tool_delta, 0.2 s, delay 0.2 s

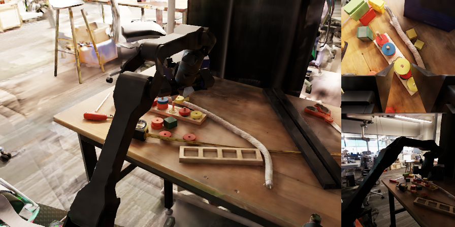R 25 451 898, -20 88 42, 90 0 43, 33. Camera 519, 0 50 87, 100 0 0

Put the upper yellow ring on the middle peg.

R504496503500500500493
